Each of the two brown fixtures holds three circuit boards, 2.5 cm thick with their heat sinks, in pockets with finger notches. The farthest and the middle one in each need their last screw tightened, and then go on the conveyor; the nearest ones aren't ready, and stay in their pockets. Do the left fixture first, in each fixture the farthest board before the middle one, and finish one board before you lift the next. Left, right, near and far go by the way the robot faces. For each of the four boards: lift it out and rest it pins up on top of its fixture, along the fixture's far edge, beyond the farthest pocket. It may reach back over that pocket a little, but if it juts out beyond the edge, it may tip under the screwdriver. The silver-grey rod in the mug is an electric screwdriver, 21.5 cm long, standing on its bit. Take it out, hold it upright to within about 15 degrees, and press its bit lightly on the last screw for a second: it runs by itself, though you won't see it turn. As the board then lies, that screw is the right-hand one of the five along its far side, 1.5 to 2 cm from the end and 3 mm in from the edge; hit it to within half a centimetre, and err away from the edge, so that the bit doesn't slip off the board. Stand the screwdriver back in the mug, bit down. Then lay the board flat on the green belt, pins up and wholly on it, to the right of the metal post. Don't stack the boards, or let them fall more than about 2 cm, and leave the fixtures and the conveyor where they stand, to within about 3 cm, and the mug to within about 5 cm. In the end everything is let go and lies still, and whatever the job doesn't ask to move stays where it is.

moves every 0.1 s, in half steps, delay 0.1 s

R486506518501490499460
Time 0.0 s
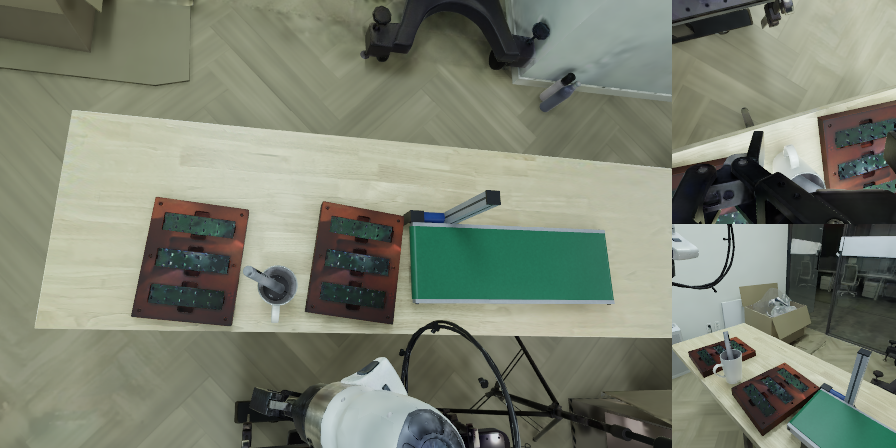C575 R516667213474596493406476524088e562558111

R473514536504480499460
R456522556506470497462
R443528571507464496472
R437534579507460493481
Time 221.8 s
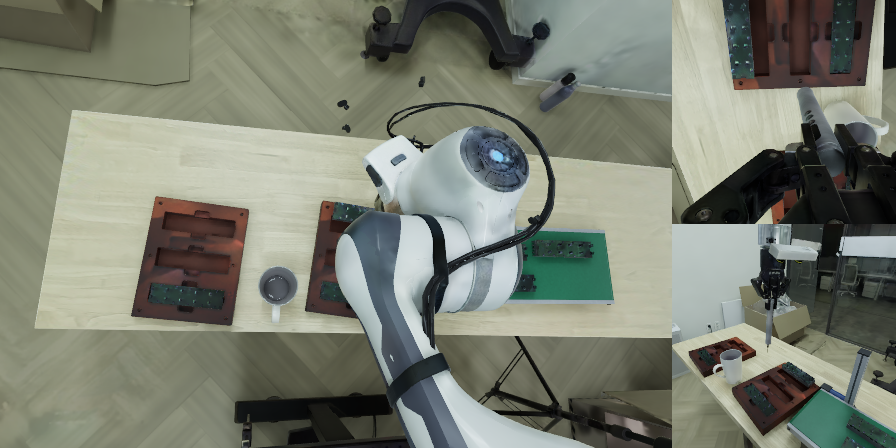C575 R552665283495600500484499401022e560561169

R559520579507496499490
R559520579507494499490
R559520579507494499490
R559520579507494499490
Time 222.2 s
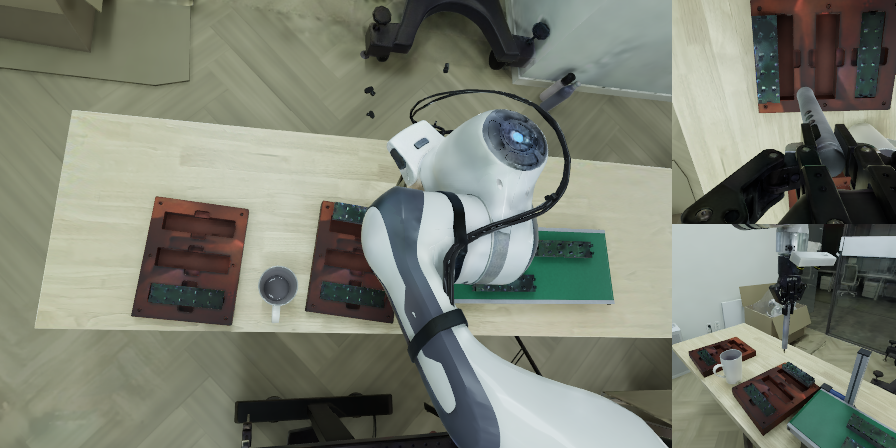C575 R563669292498600502483502401022e563565176

R560520581507496499490
R561522582507496499490
R559520579506496500490
R540514564506494503490
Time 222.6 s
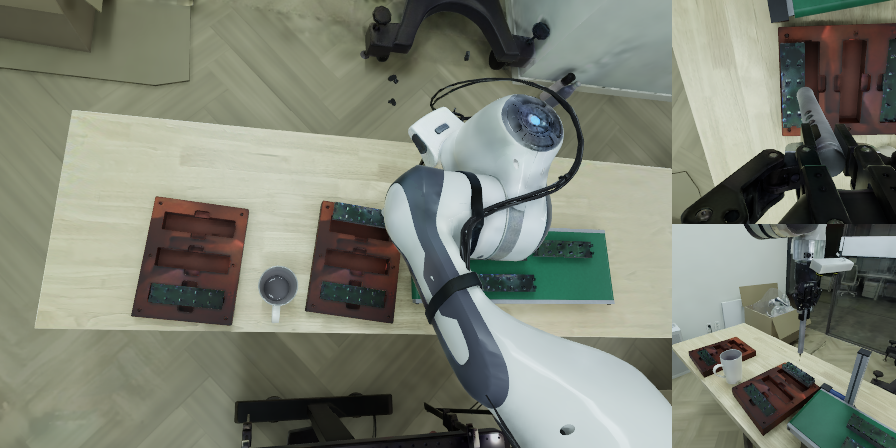C575 R574673301502600504483505402022e566569183

R529518555504494502490
R522520545503494503490
R519520542503494503490
R517520539503494503490
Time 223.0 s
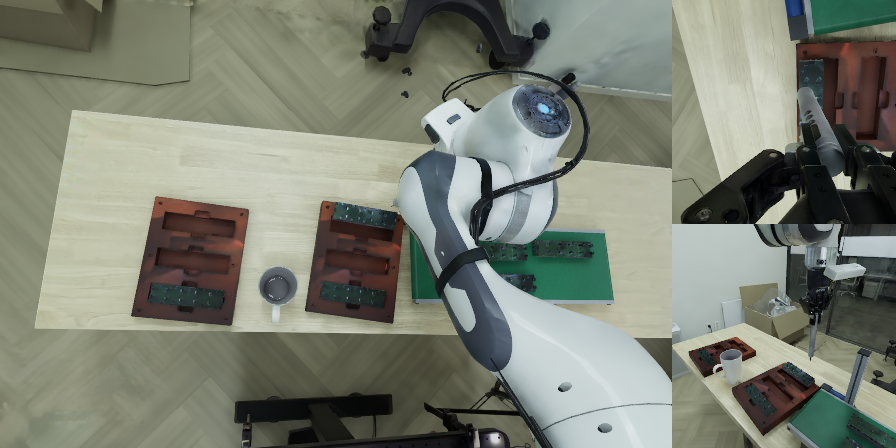C575 R579676305502600505483505402022e567573188

R510512532503496503490
R503512524503496503490
R498510518501496504490
R495512515501496504490
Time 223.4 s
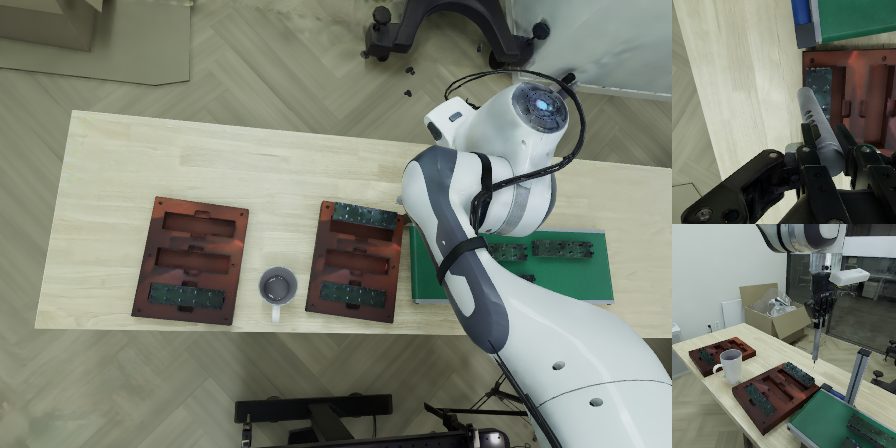C575 R581679308503600504483505401022e568576191

R497514514501496504490
R497514514501496504490
R497516514501496504490
R497510514501496504490
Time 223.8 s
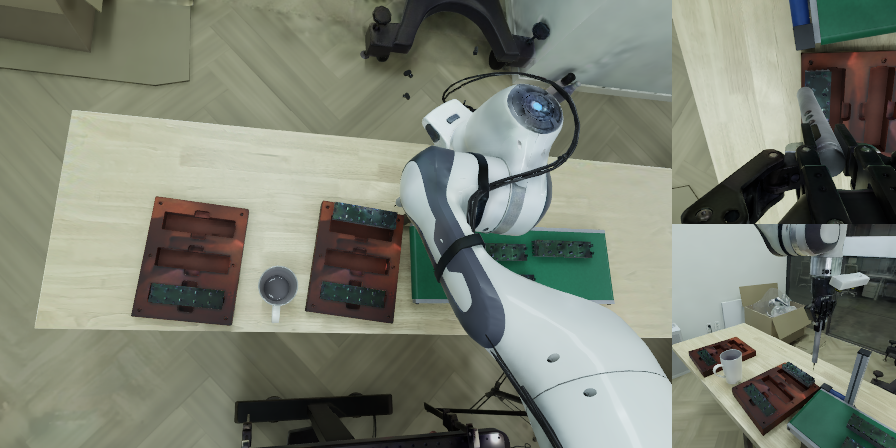C575 R582682307503600503483503401022e569577192

R495504515501496504490
R495498515503496506490
R492494515503496506490
R492494512503496506490
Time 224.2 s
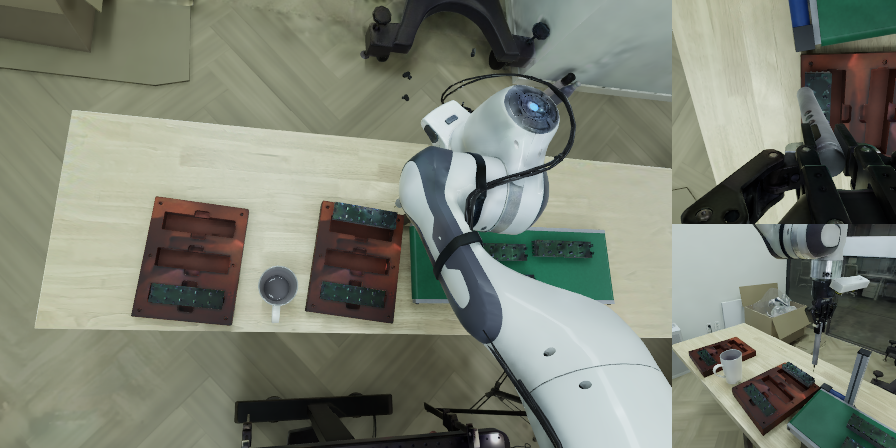C575 R582683308503600503483503401022e569578193

R492494512503496506490
R492496510503496506490
R490498507501498504490
R490500504
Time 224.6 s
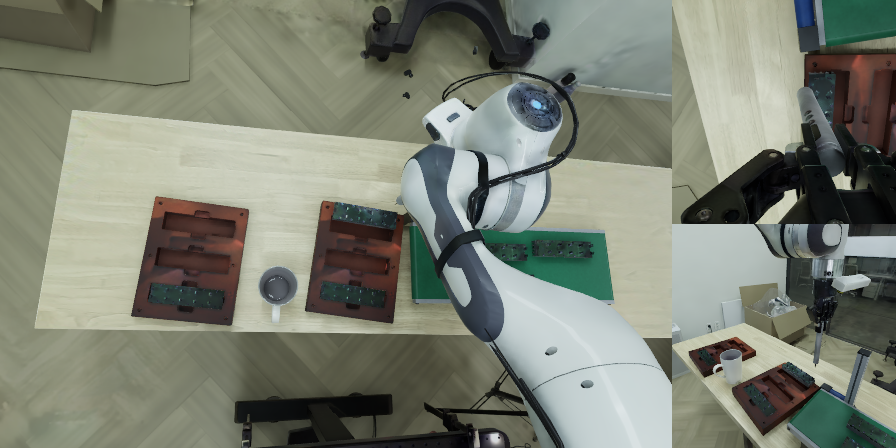C575 R582682309503600503485504401022e569578193

R490500501
R493500501
hold
hold
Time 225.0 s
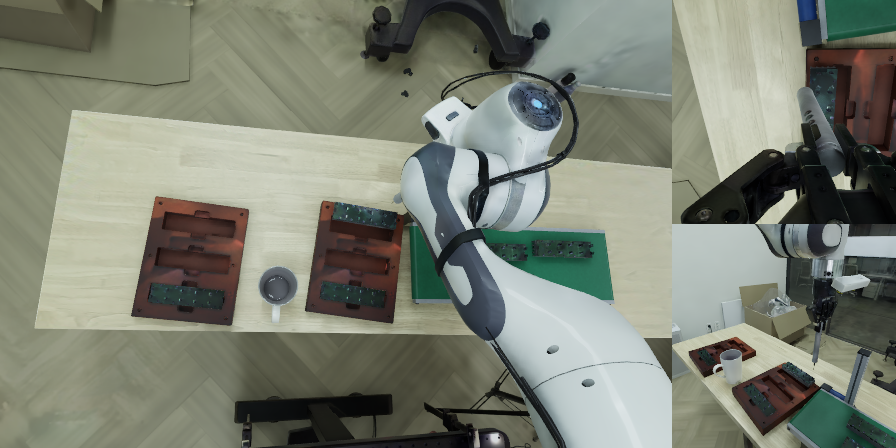C575 R581683309501600504485504401022e569579194

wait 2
R502510493
R503518489496500501490
R503522486
R505524485
R504520483
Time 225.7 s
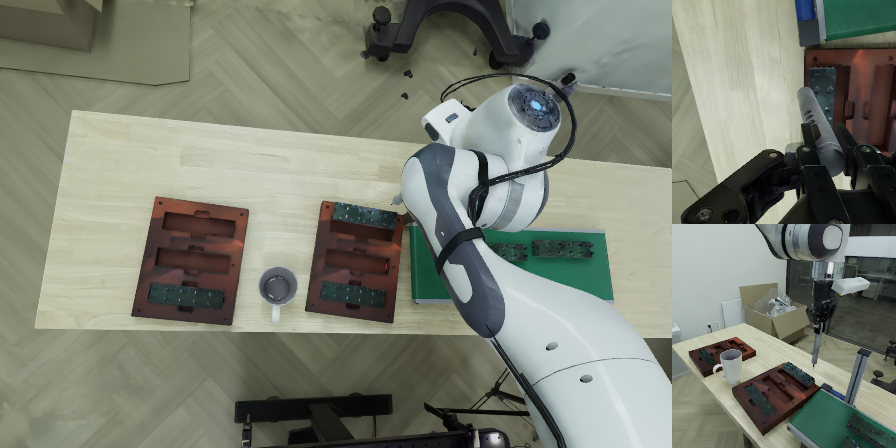C575 R582685309501600503485503401022e570579194

R502518485497500500490
R499516484
R499514484497500500490
R498512486
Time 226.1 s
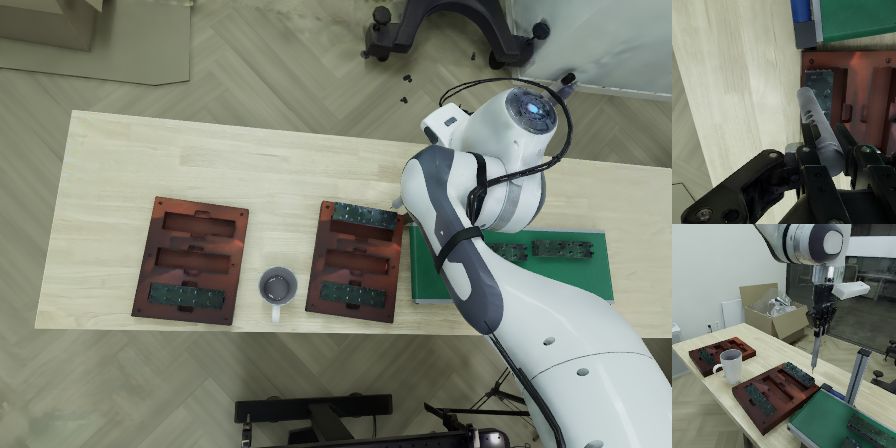C575 R582687308500600501485501401022e570580195

R499512487
R499508487
R499506487
R501504489
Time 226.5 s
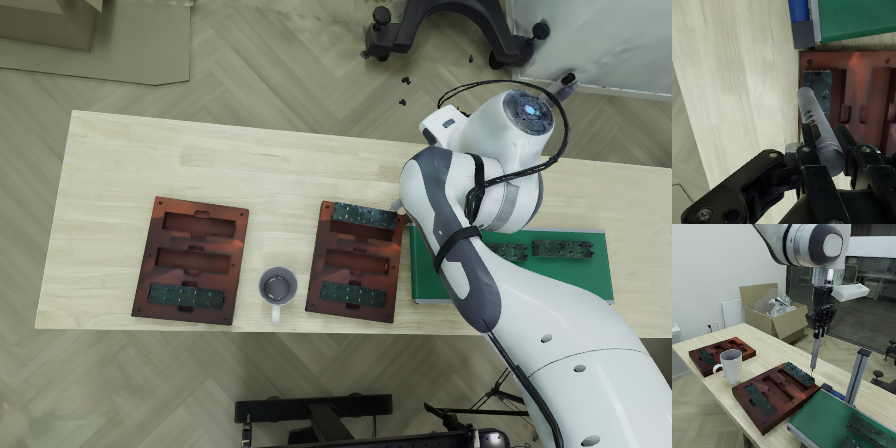C575 R582688308500600501485501401022e570581195

R501502489
R501502489
R501502489
R499502490
R500500492
R500498494
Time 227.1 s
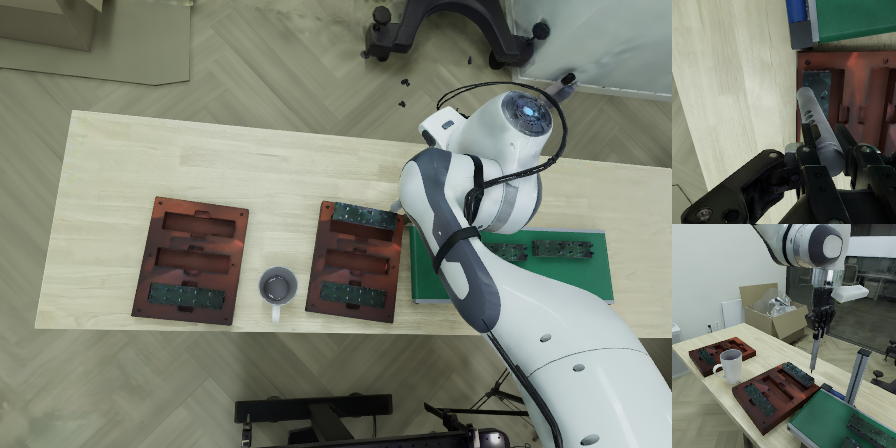C575 R582689307500600500485500401022e570580195

R500496494
R500494494
R502494496
R500496497
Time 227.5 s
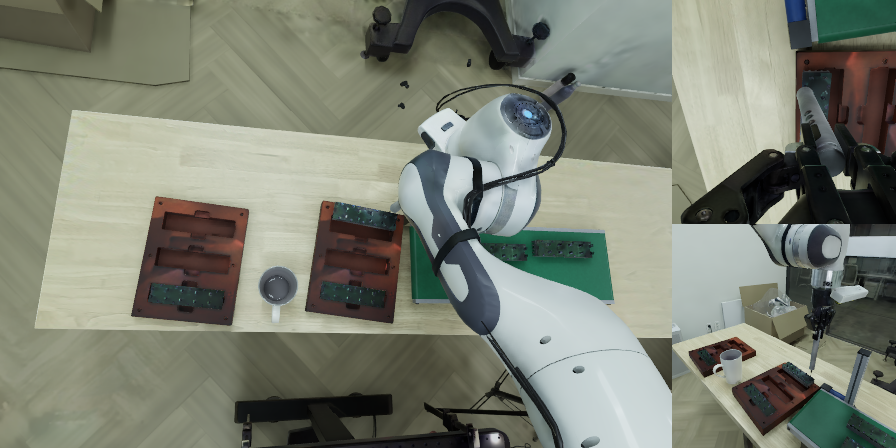C575 R582689306500600500485500401022e570580195

R501498499
hold
hold
hold
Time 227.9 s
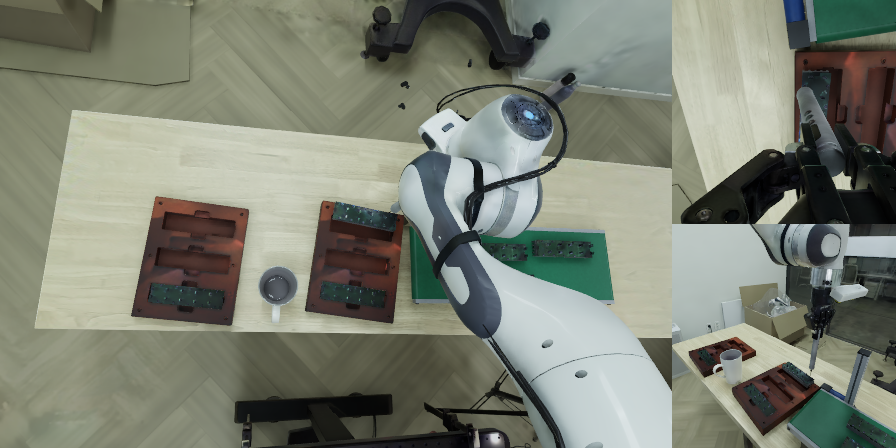C575 R582688306500600501485501401022e570579194

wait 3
R503498503
R501496504
R501492504
R500490506
R500492500
R500494494
R500496494
R499500493
R499502493
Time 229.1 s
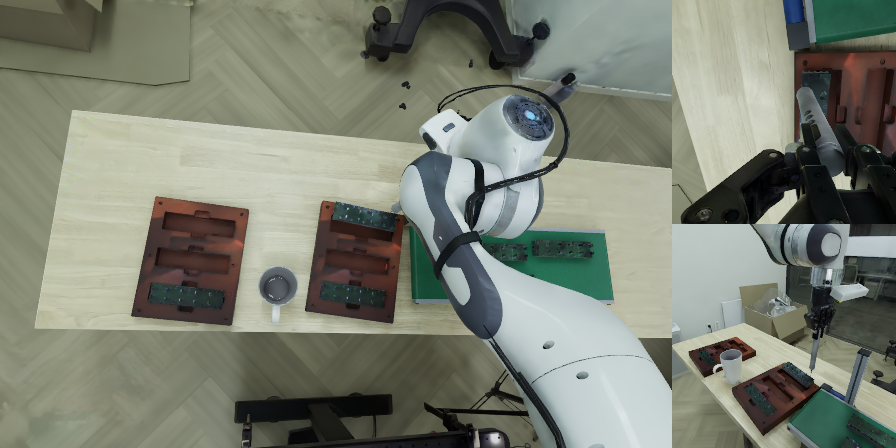C575 R582688306500600501485501401022e570579194

R500504494
R499502496
hold
hold
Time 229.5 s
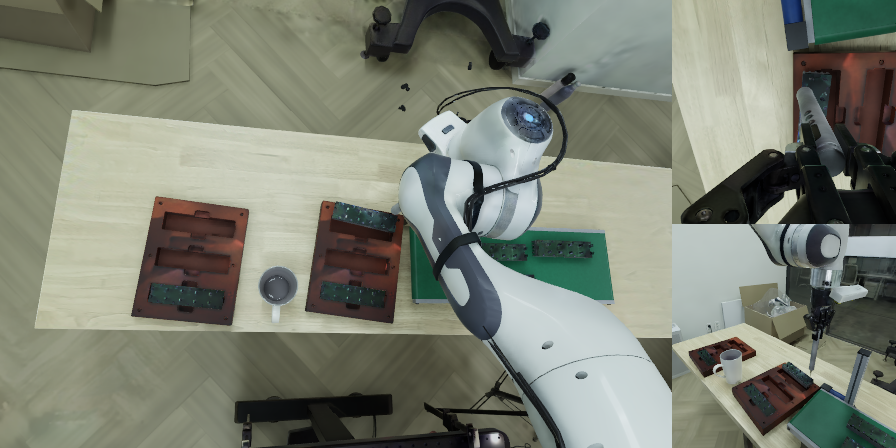C575 R582689305500600500485500401022e570579194

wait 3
R500494500
R500492500
R501492501
R501490501
R502494496
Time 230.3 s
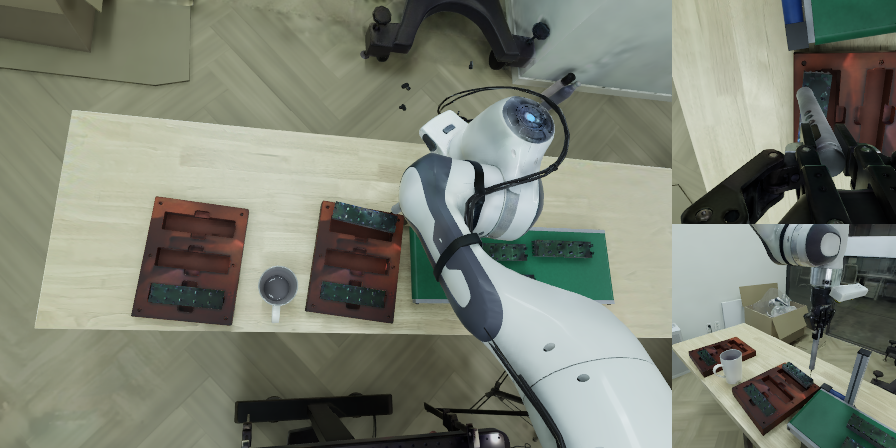C575 R582688305501600501485501401022e570578193

R503498492
R503502492
R502506493
R502506496
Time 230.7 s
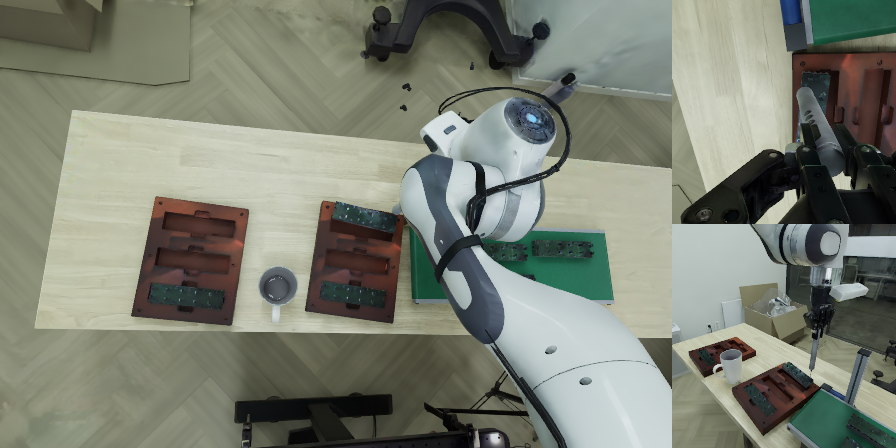C575 R582688305501600501485501401022e570578193

R500506497
R501504499
R501504499
R501504499
R501504499
R500504500
R500504500
R500504500
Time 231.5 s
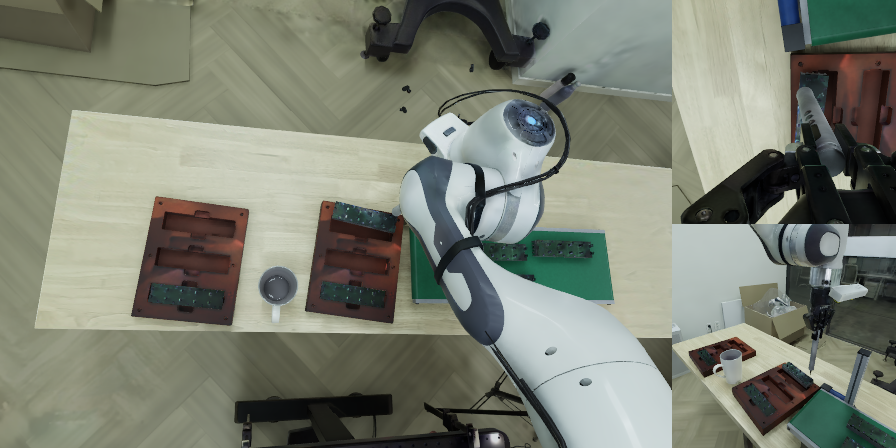C575 R582688304501600501485501401022e570578193

R500504500
R500504500
R500504500
R500504500
R500504500
R500504500
R501502501
R501498501
R501496501
R501494504
R503494503
R504496502
R503494503
R504492504
R503494503
R503496503
R503496503
R503496503
R503496503
R503496503
R503496503
R503496503
R503496503
R503496503
R501498501
R500498503
R497498503
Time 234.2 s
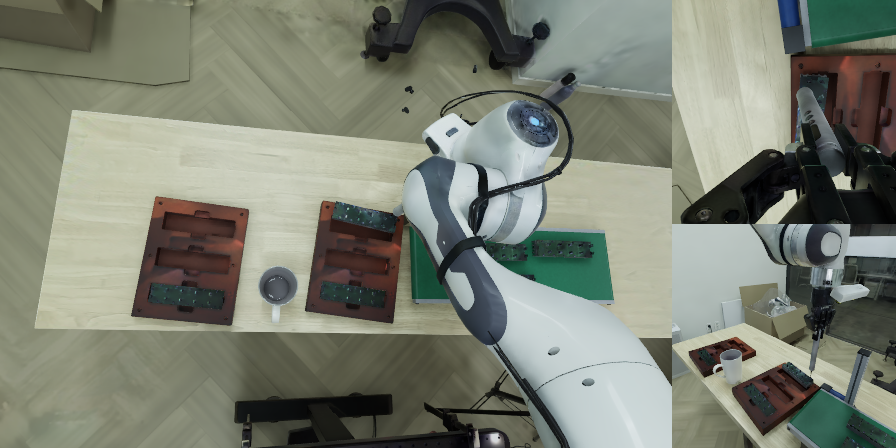C575 R583688304500600501485501401022e570578193

R497498503
R497498503
R497496503
R497496503
R496500501
R497504500
R497508500497498500490
R499508499
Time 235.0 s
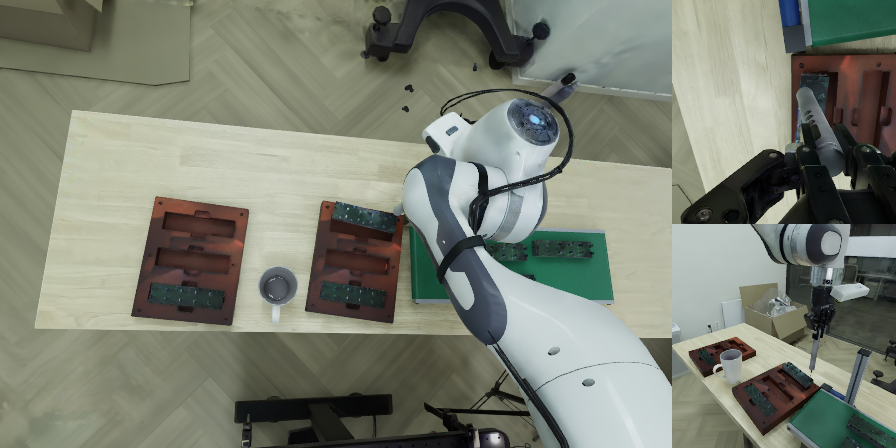C575 R583688304500600500485500401022e570578193

R500506500
R500504500
R500504500
R500504500
